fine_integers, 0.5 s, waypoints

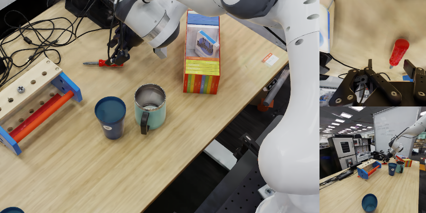R 718 -146 34, 49 41 -77, -65 76 -1, 69. Camera 17 421 1101, 35 -41 -84, -75 -66 1
71838,-14562,3371,-8550,23199,2963,6881

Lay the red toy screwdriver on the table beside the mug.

69712,-15378,12186,-8682,23273,3091,8817
